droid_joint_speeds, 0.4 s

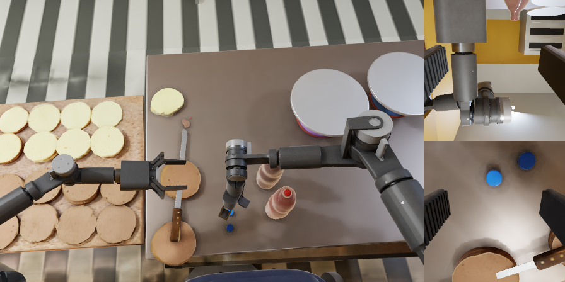R joints -13 100 -10 -73 80 79 -152, 343 -14 141, 0 0 -100, -85 53 0, 73. L joints -121 -37 152 -110 -137 37 -88, 397 130 340, 1 -98 -18, 100 2 -1, 73. Camera 67 58 1326, 41 -1 -91, -5 -100 -1

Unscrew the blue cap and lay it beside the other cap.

done
